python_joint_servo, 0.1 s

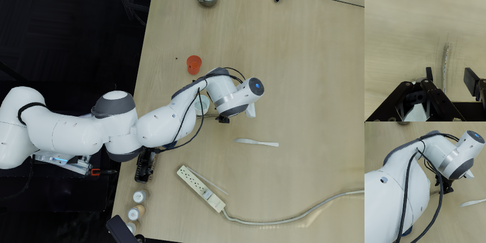R joints -10 75 42 -58 -40 104 -156, 678 161 43, -26 -1 -96, 3 -100 0, 47. Camera 513 -163 1166, 0 24 -97, 100 1 0
arm.servo_j([-0.180, 1.313, 0.740, -1.010, -0.691, 1.814, -2.718])
arm.gripper.move(0.047)

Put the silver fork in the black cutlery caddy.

arm.servo_j([-0.165, 1.336, 0.734, -0.977, -0.692, 1.813, -2.727])
arm.gripper.move(0.048)
